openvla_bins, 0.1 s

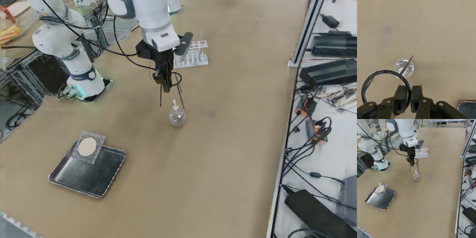R -39 -120 765, 11 65 75, -29 75 -60, 7. Camera 737, -11 -65 -75

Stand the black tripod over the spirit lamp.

128 129 129 128 128 128 1
